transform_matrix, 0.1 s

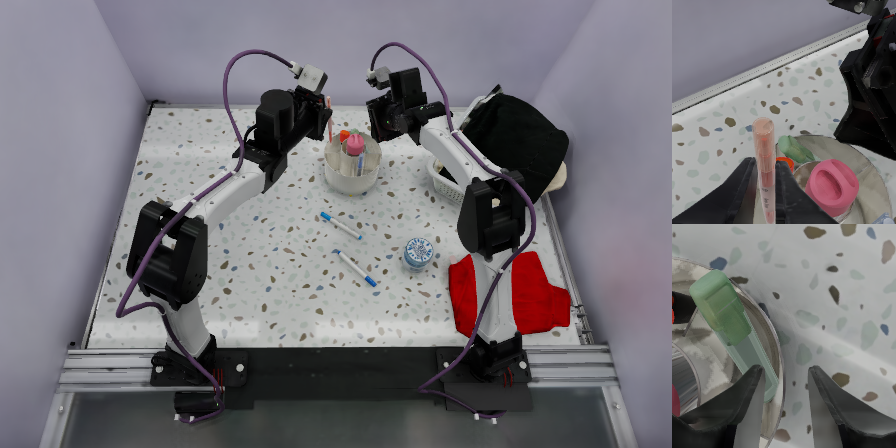R 552 -95 134, 65 33 -69, 46 -89 1, 24. L 502 37 259, 83 -54 -14, -54 -84 5, 9. Camera -149 42 945, 47 -3 -88, -1 -100 3
right matrix: 0.609 0.459 0.647 0.552 0.323 -0.888 0.327 -0.095 0.725 0.010 -0.689 0.134; gripper: 0.024
left matrix: 0.142 -0.543 0.828 0.502 -0.031 -0.838 -0.544 0.037 0.989 0.051 -0.136 0.259; gripper: 0.009

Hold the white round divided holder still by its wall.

right matrix: 0.607 0.460 0.648 0.552 0.324 -0.888 0.327 -0.095 0.726 0.011 -0.688 0.134; gripper: 0.023
left matrix: 0.030 -0.555 0.832 0.516 0.020 -0.831 -0.555 0.034 0.999 0.033 -0.014 0.261; gripper: 0.000
